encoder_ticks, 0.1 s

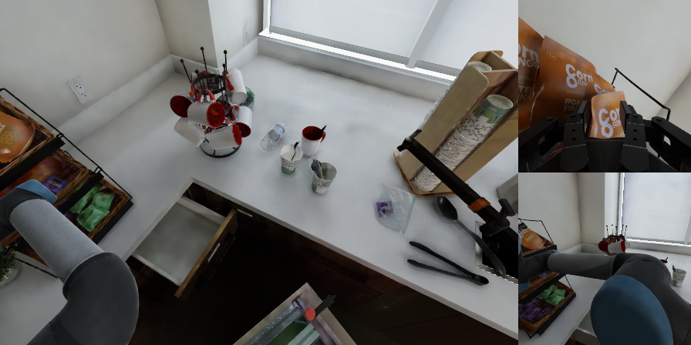R joints -153 -30 37 -188 -123 -33, 854 443 421, 100 -10 2, -9 -84 54, 36. Camera 147 4 817, 52 -30 -80, -49 -87 0
312,1708,2468,-93,649,1672,36

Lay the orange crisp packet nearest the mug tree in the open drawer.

307,1707,2460,-85,653,1671,36
